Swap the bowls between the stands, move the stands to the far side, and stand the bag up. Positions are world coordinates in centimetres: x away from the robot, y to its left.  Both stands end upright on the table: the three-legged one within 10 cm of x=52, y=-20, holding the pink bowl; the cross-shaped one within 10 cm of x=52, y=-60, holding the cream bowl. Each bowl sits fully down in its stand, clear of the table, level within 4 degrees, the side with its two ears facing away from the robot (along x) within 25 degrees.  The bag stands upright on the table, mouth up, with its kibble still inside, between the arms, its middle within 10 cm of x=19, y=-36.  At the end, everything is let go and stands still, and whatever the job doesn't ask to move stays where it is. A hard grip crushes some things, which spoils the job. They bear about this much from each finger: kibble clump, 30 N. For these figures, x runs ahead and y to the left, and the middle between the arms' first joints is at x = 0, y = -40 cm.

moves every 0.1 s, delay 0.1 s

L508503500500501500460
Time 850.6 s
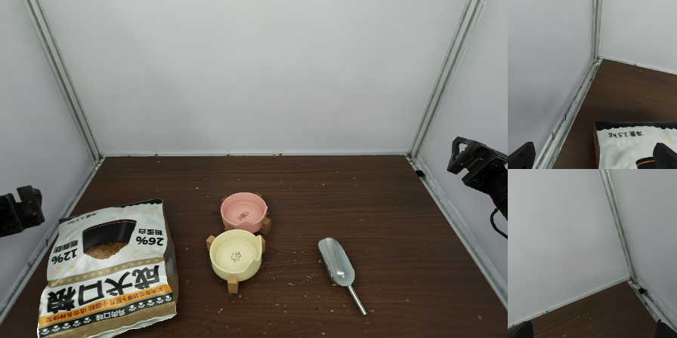C538 R610582376517498599592536485095 L390597353471537588595501531088

L516505501500503501460
L526508501499508502460
L528509499499510503484
L526508498498513505490
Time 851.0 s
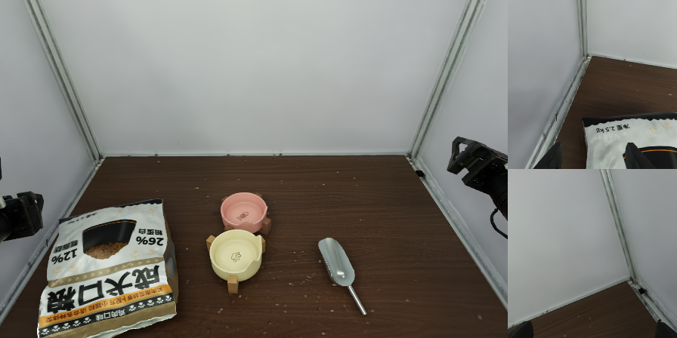C538 R610582376517498599592536485095 L398599354480539590598503520042

L526509498498516506500
L528510499497520507500
L533511499497524508500
L538510500497527509500
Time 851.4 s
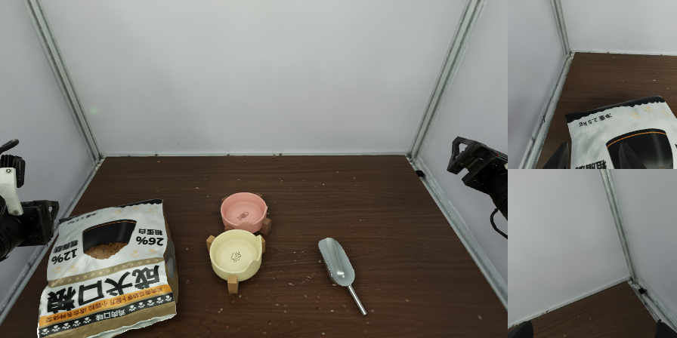C538 R610582376517498599592536485095 L406603354494541591599510502041

L541509500497529509500
L542509500497530509500
L541510501497530509500
L542510501497531508500
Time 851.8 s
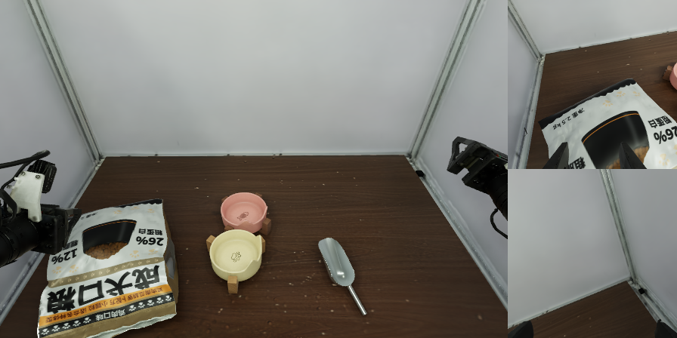C538 R610582376517498599592536485095 L416606355512546588596516479041

L543509500498532508500
R493503502500500500460 L544507500499532507500
R487507504499499500460 L545504500500532507500
R475514508497498499460 L545502500500532507500
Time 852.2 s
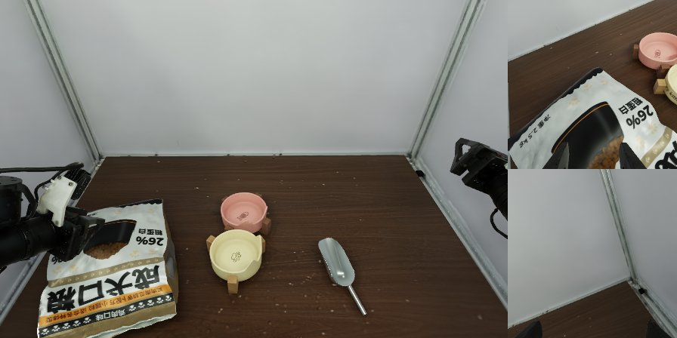C538 R608583376516499599592536486056 L427611356531554578585521452041

R468519511495497498484 L544499500501532506500
R464521514493496496489 L540494501502530505500
R465520514492496495500 L537486501505528502500
R468516512493496495500 L534480502507525501500
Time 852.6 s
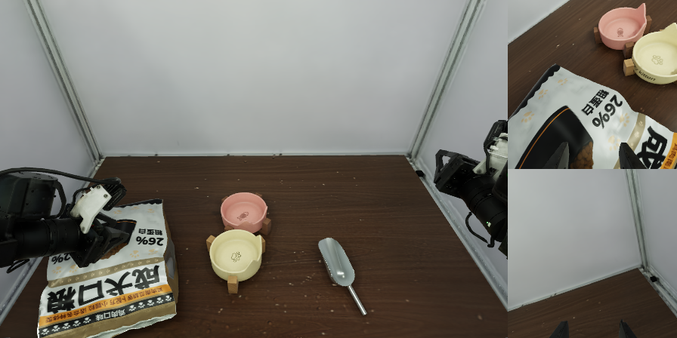C538 R596591380507508599594532490040 L437619356544565562568522430041

R467513512493495495500 L533479502507524500500
R466509512494494495500 L533480502506523500500
R463506513494493495500 L533482503505523500500
R461506513493493495500 L533484502505523500500
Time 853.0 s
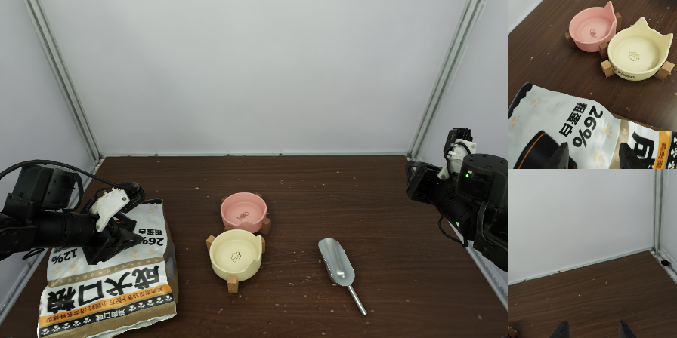C538 R582601384499521598597525496040 L446621356554568550550522416041

R460508513492492494500 L533484502505523500500
R461508512492492495500 L532484501504523500500
R461509513492492495500 L532485501504523500500
R460511513491492495500 L531487500503523500500
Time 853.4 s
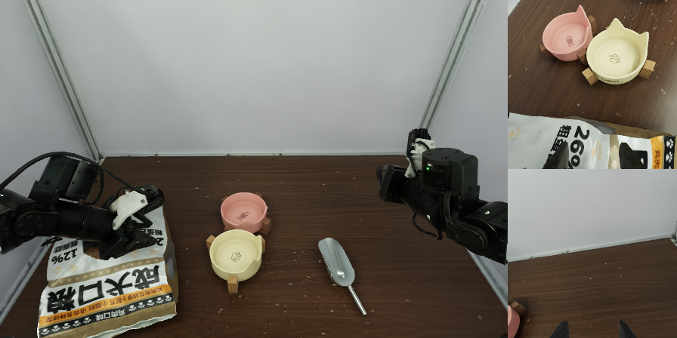C538 R572607387492531595598520502040 L453621357559570540535523409041

R457512512491491495500 L530490498502523501500
R456513512491490495500 L529492497501523501500
R455513511491490496500 L529493496500523501500
R454514511490489496500 L528494495500522501500
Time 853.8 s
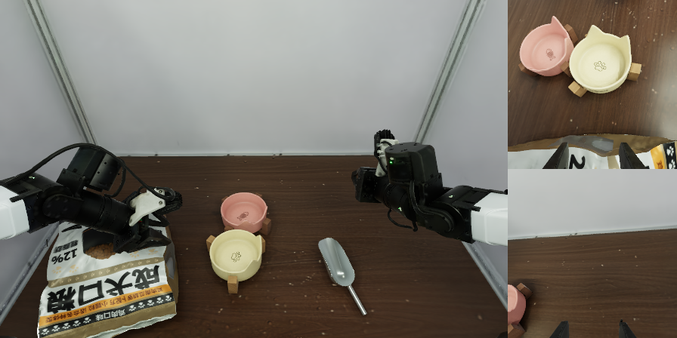C538 R560614391487542590599514508040 L460624358562573528516523404041

R453514511490489496500 L527495495499522501500
R453514511489488496500 L527496494499523501500
R453515510489488496500 L526497495499523501500
R453516509489488496500 L526499494498523501500
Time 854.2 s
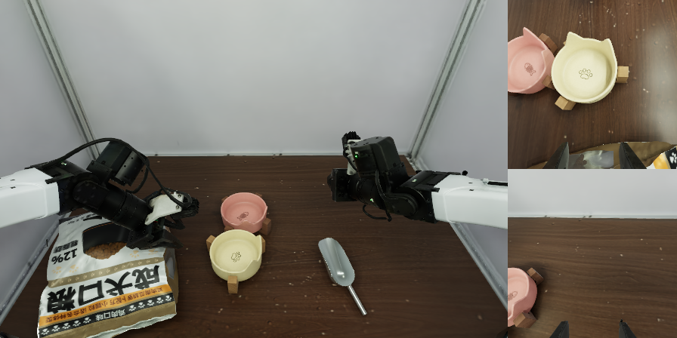C538 R547621395481553583598511516040 L467627358562577514497520402041

R453518508489488496500 L525500493498523500500
R452519507488488495500 L524500493498522500500
R452519507488487495500 L522501493497522500500
R452518507488487494500 L522502492497522501500
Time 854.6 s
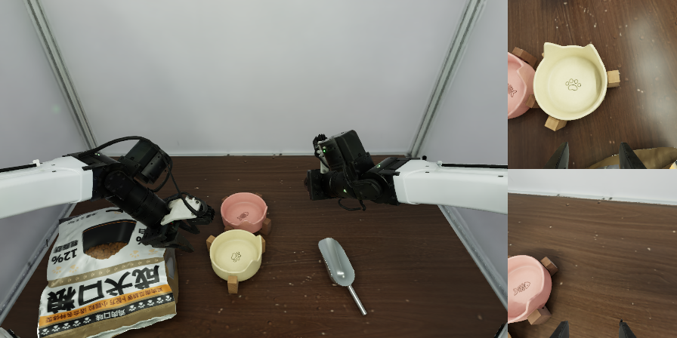C538 R532628400475564573596509525040 L474632358559581499476516404041

R453519506488487494500 L521503492497523501500
R456519505489487494500 L518505491496521500500
R460518502490488494500 L515505491496519500500
R467516499491490495500 L512504491496516499500
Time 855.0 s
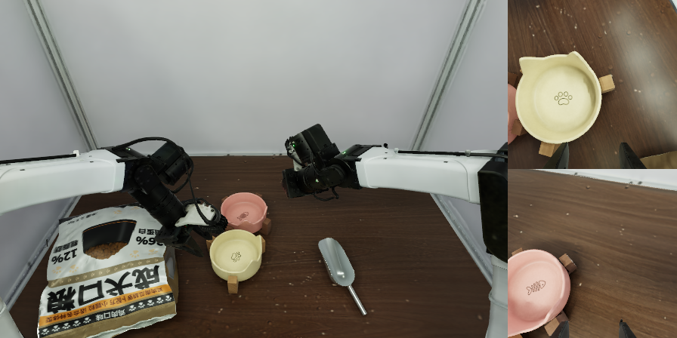C538 R520635403471572563594508533040 L479638358553584487459512409041

R471512498492491496500 L511500492497514498500
R478507497494493497500 L510495492498511497500
R481505497496494497500 L509495493498509497500
R483505497498495498500 L509496494498507496500
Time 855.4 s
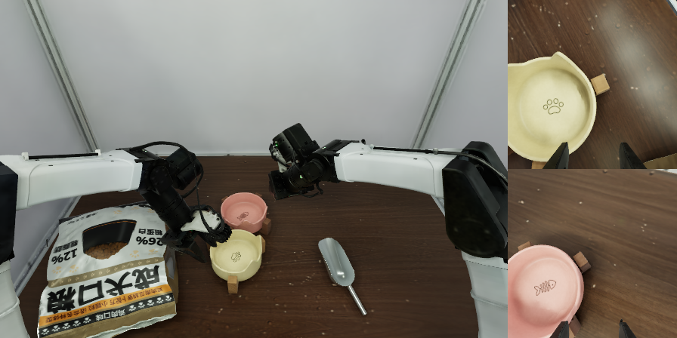C538 R515638404471576558593508537040 L480641357551584482452511413041

R483504497499495498500 L509497495497506496500
R483504498499496499500 L509498495497505496500
R483502499499496499500 L509497496497505496500
R483501500500497500500 L509496496498504496500
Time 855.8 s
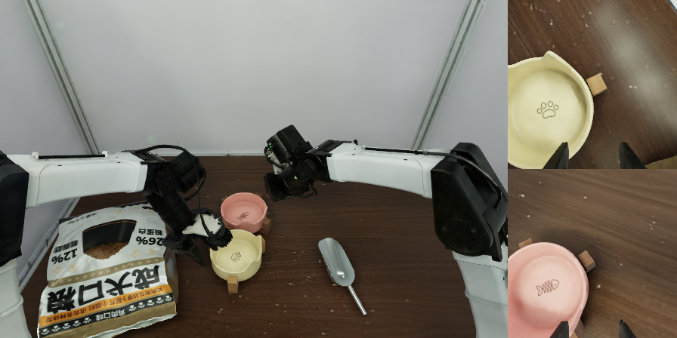C538 R512640404471577556592507538040 L480644356549585480449509414041

R483501499500497500500 L510497496498504496500
R486501498500497499500 L510494497498504495500
R488499498 L509493497499503495500
R490497498 L509492497498503495500
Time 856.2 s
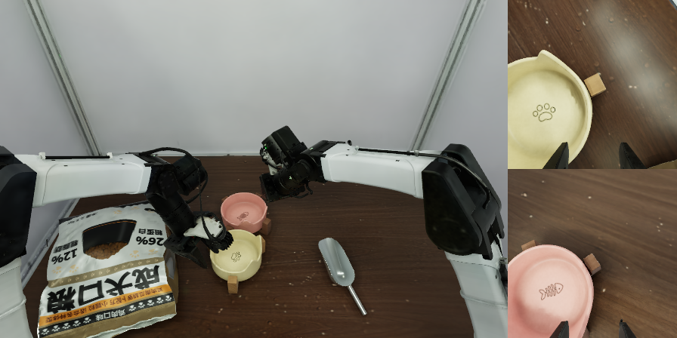C538 R510641405471578555592507539040 L481645356549585479448509415041

R492497497 L509490497499503495500
R492497497 L508490496498503495500
R492497497 L508490496498502496500
R493497498 L507491497498502496500
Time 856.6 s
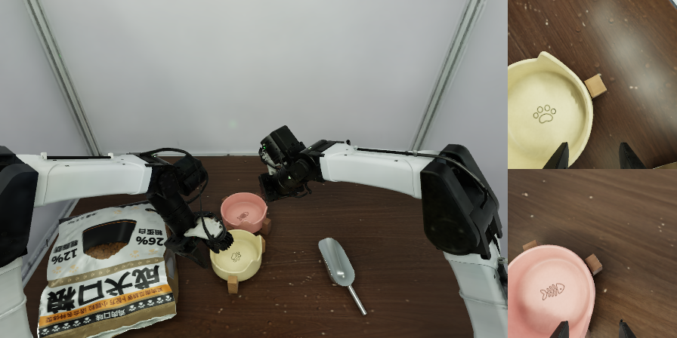C538 R509641404470578555592507539040 L481645356550584478447509416041

R495498499 L505492497499501497500
L502495498
L500499498
hold
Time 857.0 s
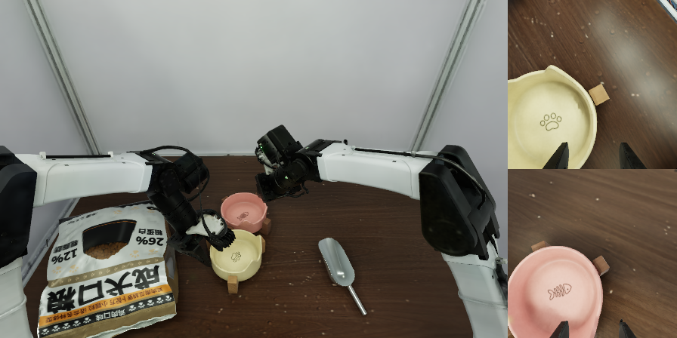C538 R508640404470578555591507540040 L483643356552582477447511416041

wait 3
R499509506 L504509500500501501500
R497519510 L508519500499503501500
R496528514 L510526499499503501500
R495530517 L510529500
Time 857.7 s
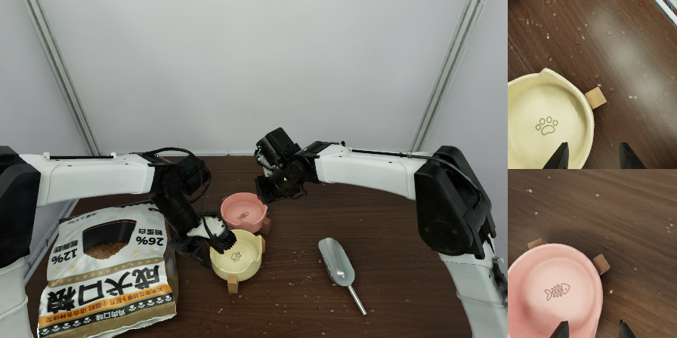C538 R507646404471579554591506541040 L484647354550582474445507417041

R495524518502501503500 L509523502
R495513517503501504500 L506517502
R494505516504501505500 L503517500
R495502514504500505500 L500519498
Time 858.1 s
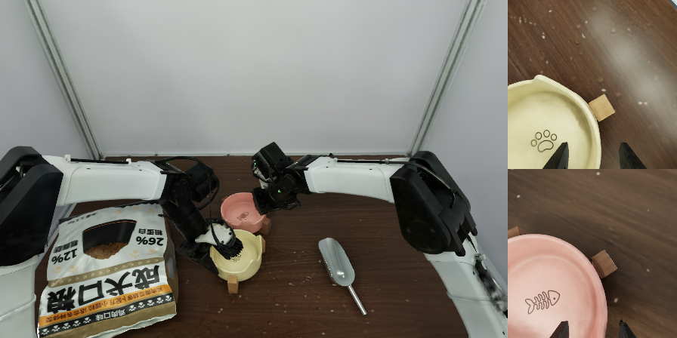C538 R506655406472580553591505541040 L487650356552582475444511418041

R496503514504500504500 L498521496
R497504513503501504500 L498521495498499502500
R499506512502501503500 L498520495498499502500
R499506511502501503500 L498519495498499502500
